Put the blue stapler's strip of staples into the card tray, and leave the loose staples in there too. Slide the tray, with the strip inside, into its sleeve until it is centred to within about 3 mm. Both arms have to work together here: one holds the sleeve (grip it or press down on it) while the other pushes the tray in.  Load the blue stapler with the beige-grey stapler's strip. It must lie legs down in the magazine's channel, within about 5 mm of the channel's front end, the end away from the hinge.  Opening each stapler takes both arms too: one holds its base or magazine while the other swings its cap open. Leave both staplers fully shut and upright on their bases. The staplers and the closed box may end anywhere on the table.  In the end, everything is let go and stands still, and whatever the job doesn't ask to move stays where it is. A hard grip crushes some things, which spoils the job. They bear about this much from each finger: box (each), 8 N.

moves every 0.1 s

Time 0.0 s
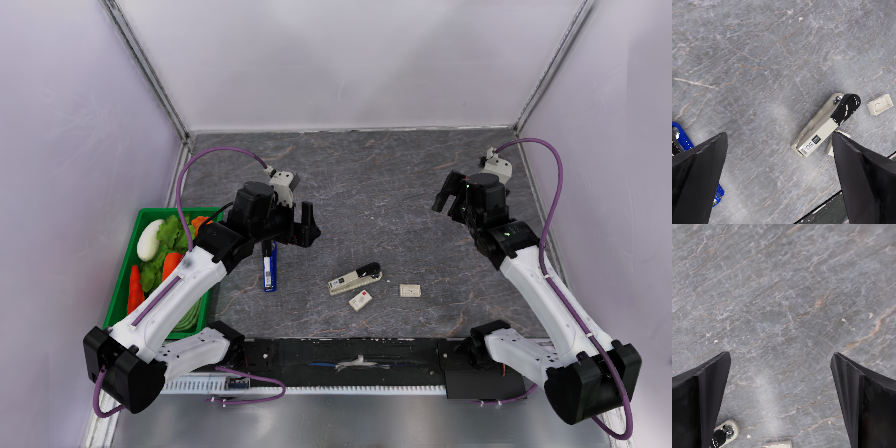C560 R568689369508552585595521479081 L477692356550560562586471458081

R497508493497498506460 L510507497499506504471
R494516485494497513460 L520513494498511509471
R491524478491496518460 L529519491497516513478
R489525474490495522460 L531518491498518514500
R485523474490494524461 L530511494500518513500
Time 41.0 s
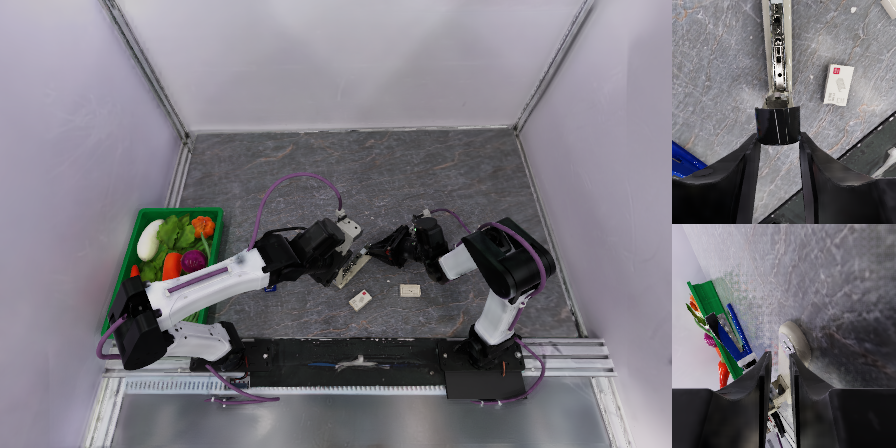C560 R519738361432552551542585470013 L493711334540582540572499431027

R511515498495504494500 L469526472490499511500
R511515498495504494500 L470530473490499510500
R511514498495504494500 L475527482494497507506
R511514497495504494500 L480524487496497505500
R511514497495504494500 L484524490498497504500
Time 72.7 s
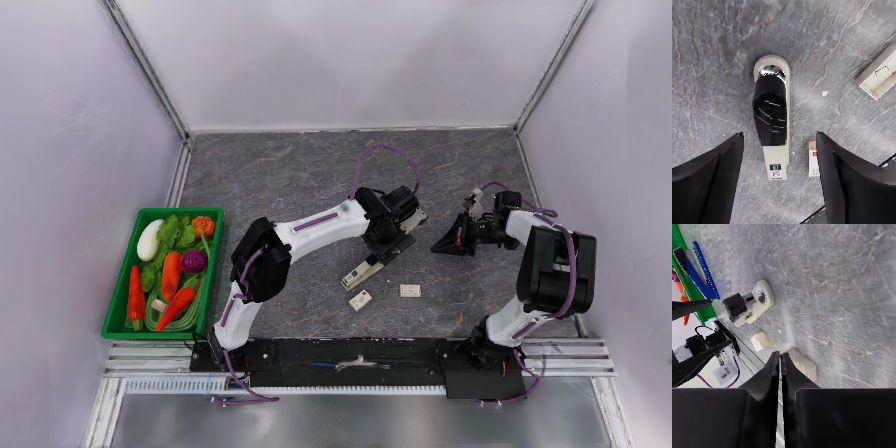C560 R560726356424560527558580486000 L525724351527595516558498418055

R495497492497499504500
R496497493497499503500
R497498494498500502500
R498499496
R499500498
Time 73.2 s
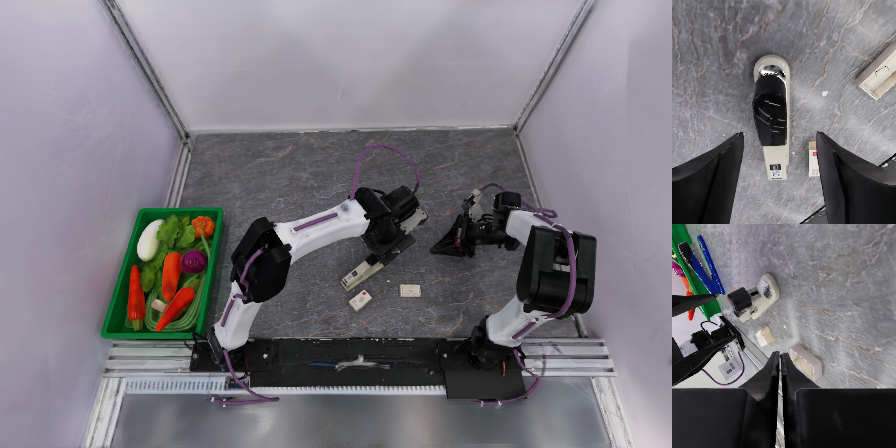C560 R559726355423558525556581485000 L525724351527595516558498418055

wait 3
R499501498
R499501498
R499500498
hold
hold
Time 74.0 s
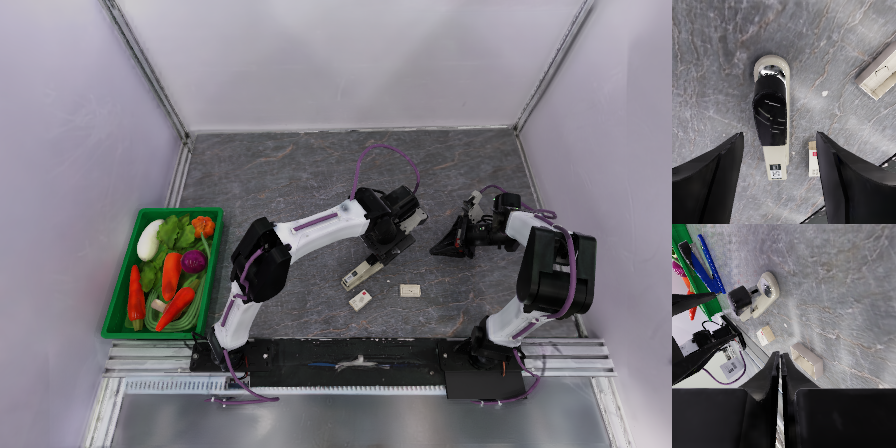C560 R559726354422558525556581484000 L525724351527595516558498418055

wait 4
L499512500500499502500
L498523500499498503500
L497534501498497504500
L496544501497496505500
L498542501497496505500
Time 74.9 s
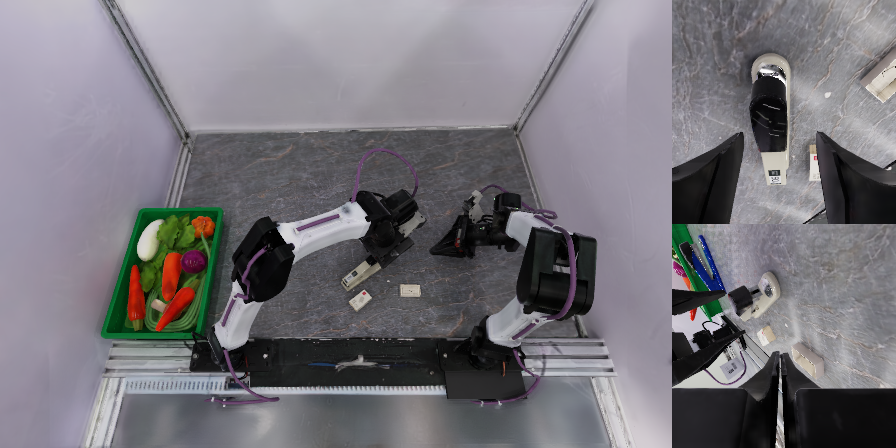C560 R559725354423558525556581484000 L524729350524596515559498419055

L498537501498497504500
L499526502499497503500
L500518502
L501515503500498501484
L500515502500498502484
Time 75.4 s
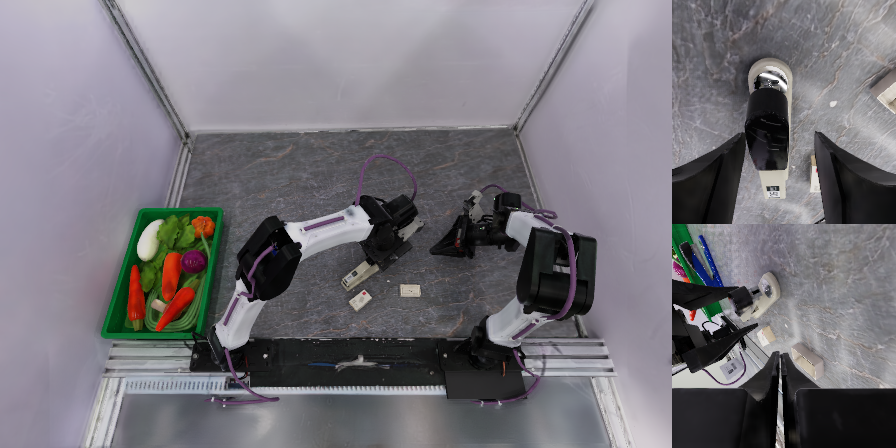C560 R559725354423558525556581484000 L523733350523596514560498420046

L499515502500499502487
L499515502
L499514501
L499511500
L499506500
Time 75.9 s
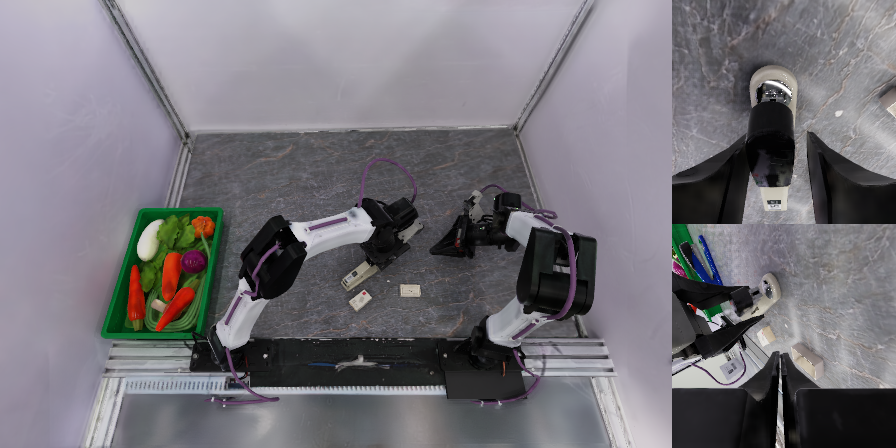C560 R559725354423558525556581484000 L523737350521597514560498420040

L500501501500499500460
L500498500500499499460
L500498500500500500473
L500498499499500499473
L500499499499500499473
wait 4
L500488502501498497490
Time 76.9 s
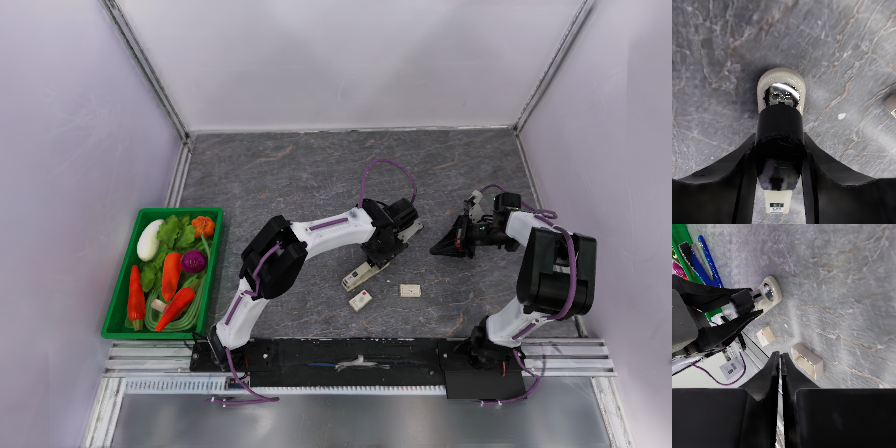C560 R559725354423558525556581484000 L523738351520597515561499420028

L501477506503496495490
R486504505 L498476511502490495490
R473508509 L495476515502486495490
R474508509 L495478515502488496490
R469508513500500501500 L492479518503485496490
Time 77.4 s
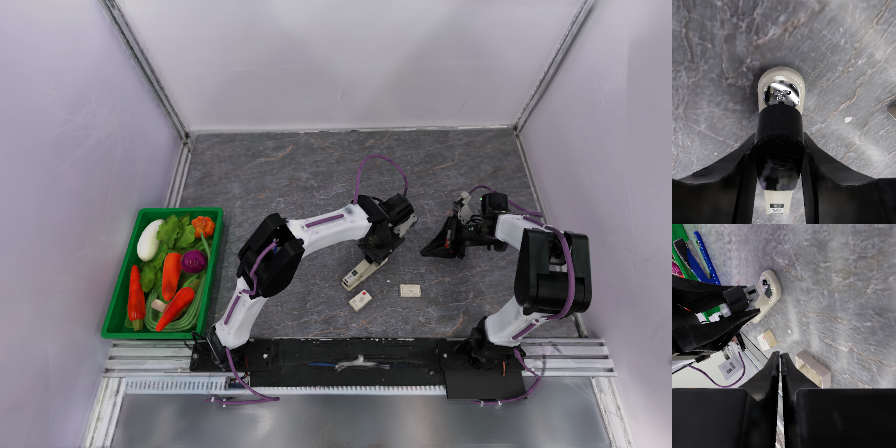C560 R553727354422559523557581485000 L522737353521597516568497427028

R469508519 L491480519503482497490
R475508516 L493480516503485497490
R469511515 L491480519503482498490
R467512517 L489480522503480498490
R474510516 L492480518504484498490
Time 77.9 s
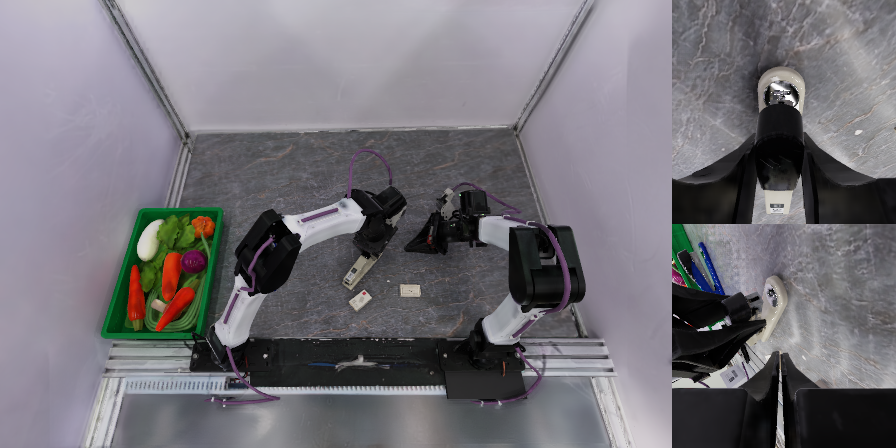C560 R541730359422558523556581485000 L518737358519597518582495443028

R469511515 L491481519504484499490
R472510517 L492482518504485499490
R474510516 L493482516503487499490
R474510515 L494485514503489500490
R478507516 L495489511502492501490
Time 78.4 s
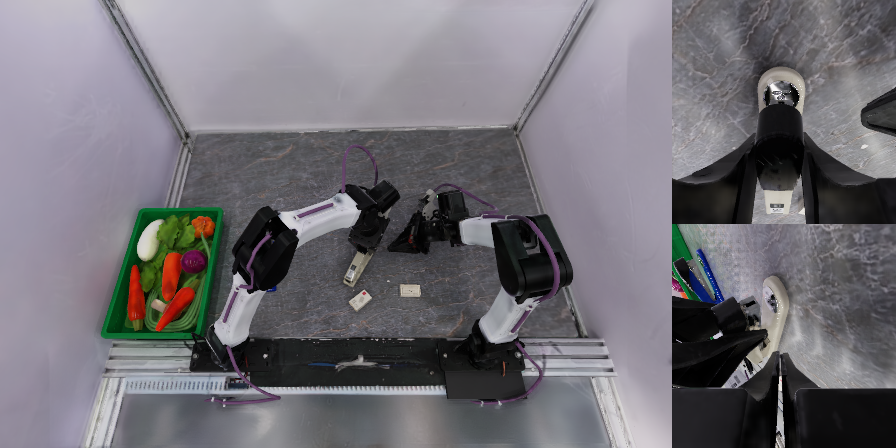C560 R531734361422559522557581483000 L516737362516597521590495456028

R480505517502502500500 L497491509502494502490
R481503516503501500500 L498492508502496502490
R484500517504501501500 L498494508502497502490
R485498518504501501500 L497496509502497502490
R488497518505501501500 L497497508502498503490
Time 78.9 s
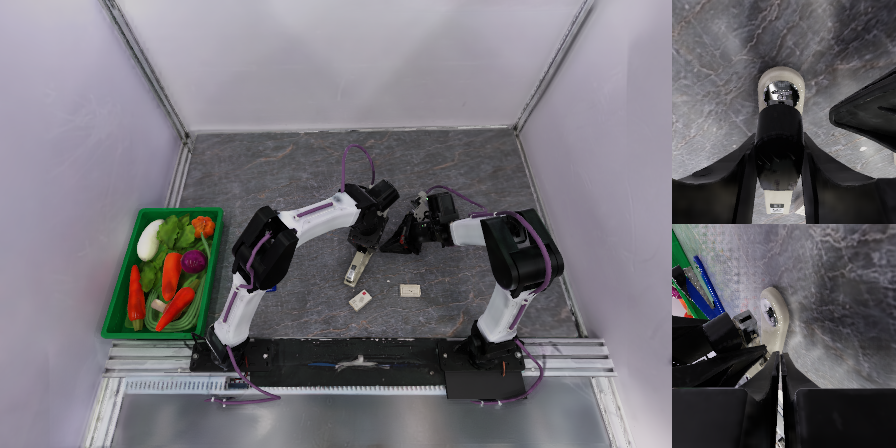C560 R527737362423560522557580482000 L515737362515597521591495459028

R489499517504501501500 L497499508501498503490
R490501515504501501500 L497501507501498503490
R490503515504500501500 L497501507501499503490
R491501514504500501500 L497500507501499503490
R492499513504500501500 L497499507501499503490
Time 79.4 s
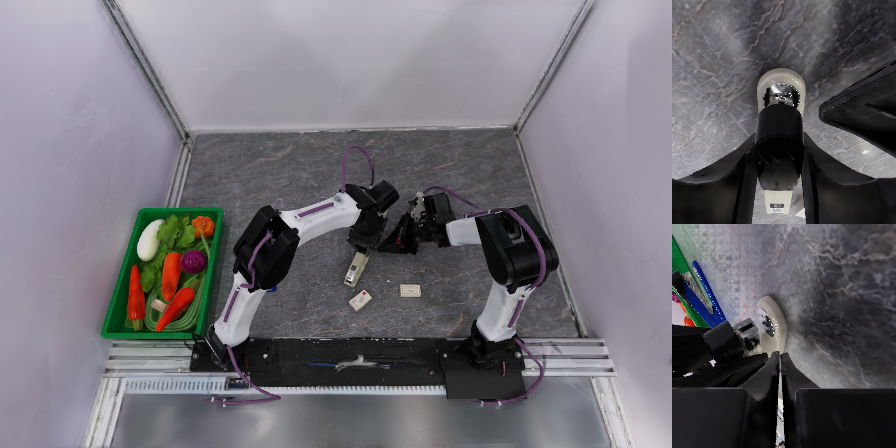C560 R525739363423560523557580481000 L515738362514597521591495460028

R493496513505500501500 L497499507501499503490
R494496513505500501500 L498498507501499503490
R494496512504500500500 L498498507501499503490
R494497511504500500500 L498498507501499503490
R495497510503500500500 L497498506
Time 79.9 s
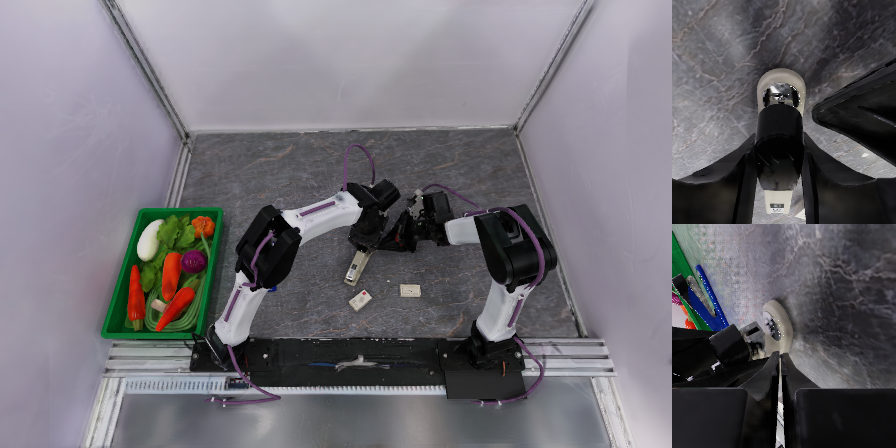C560 R524738365423559524556581483000 L515738363513597521592497460028

R497498506 L496499503
R499500503 L497499501
L498499500
hold
hold
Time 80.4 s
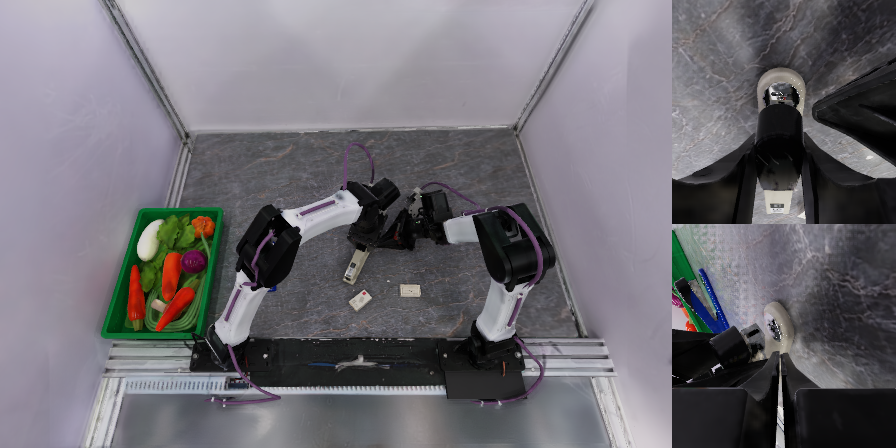C560 R524738366423559525556581484000 L514737364511597522592498461028

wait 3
R497499500
R494499499
R492500499500501501500
R491500499500502501500
R492501500500503500500
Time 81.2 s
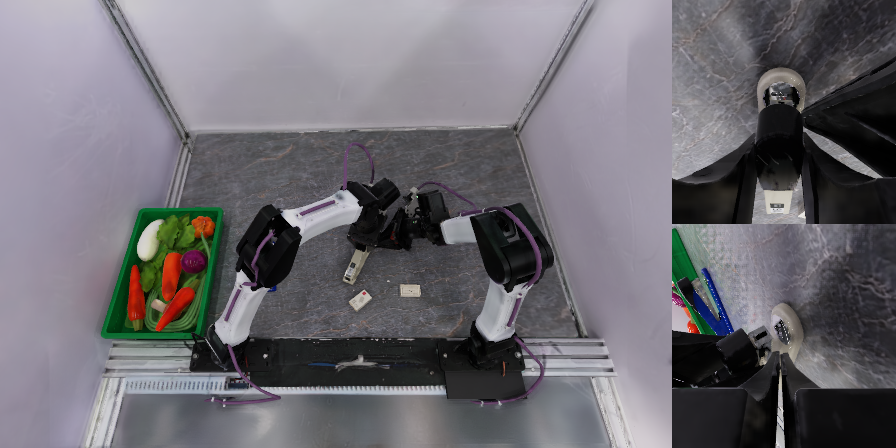C560 R521737366423558526556582485000 L514737364511597522592499461028

R493502499499503500500
R496503498498503500500
R499503498
R501503498
R501503498
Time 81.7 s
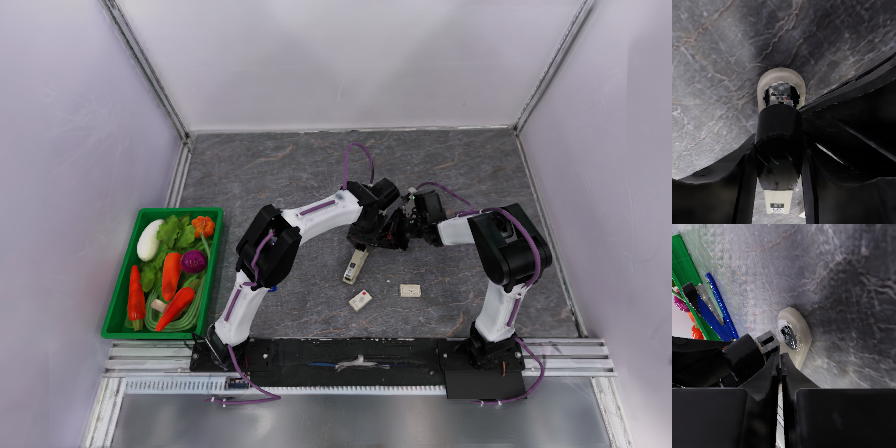C560 R519737367423558527555581483000 L514737364510597522592499461028

R501503498
R502503497
R502504497
R501503496
R501503497
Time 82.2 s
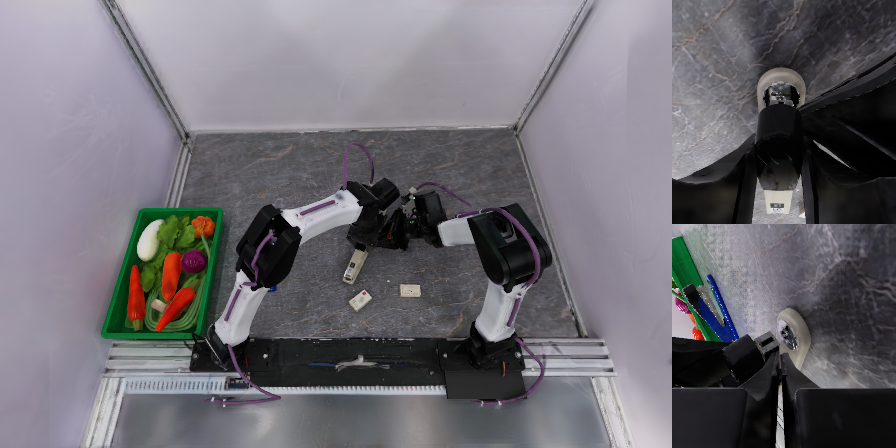C560 R519737367423558528555582483000 L514737364510597522592499461028

R501503497
R501502497
R501502497
R501502498
R501501498
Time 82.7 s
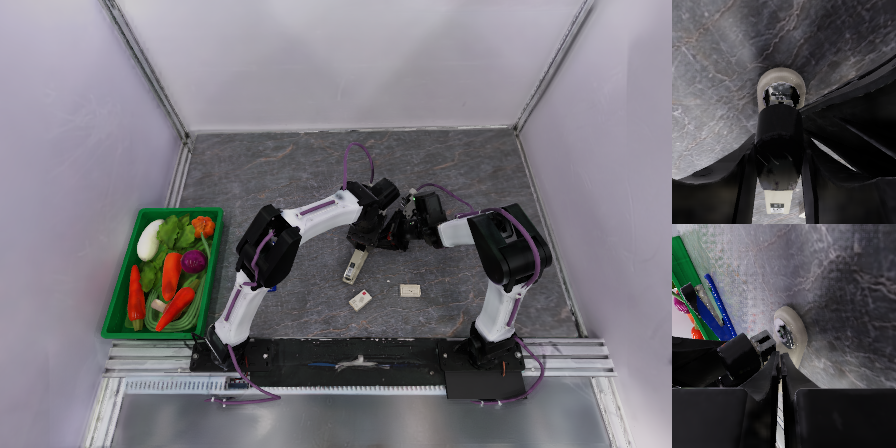C560 R519738366423558527555582482000 L514737364510597522592499461028

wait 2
R499503499
R498505500500499499500
R497508500
R496508501
R496507503
R497508503
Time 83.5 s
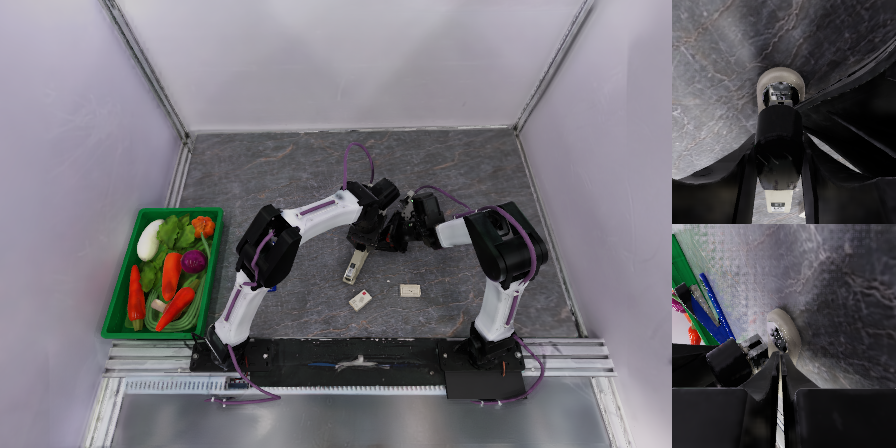C560 R518740366423558526555581482000 L514737364510597521592499461028

R498508503
R499511501
R500513500
R500514499
R501514498499501497500
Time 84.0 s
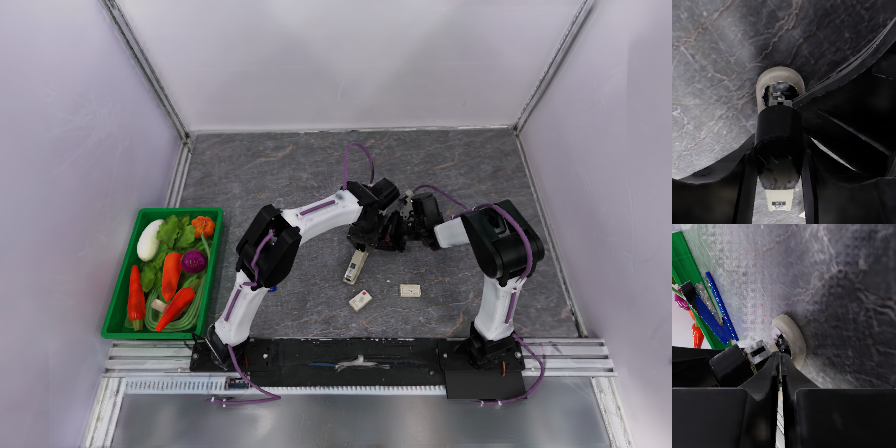C560 R517740367421555526553584484000 L514737364510597521592499461028

R502514498498501496500
R503514497498501496500
R503514497498501496500
R503514497498501496500
R504514497498501496500
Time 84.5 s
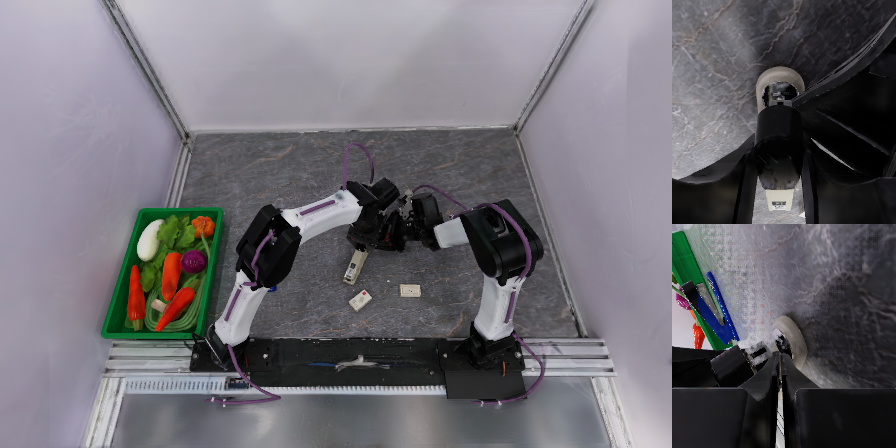C560 R517740367420554526552584485000 L514737364510597521592499461027

R504514497498501496500
R504514497498501495500
R504514497498501495500
R504514497498501495500
R504514497498501495500
R504513497498502495500
R504513497498502495500
R504513497498501495505 L502496499504500498505
R504513497498501495500 L503491497508501496500
R504513497498502495500 L502488497512501495500
R504513497498501495500 L501484497515500493500
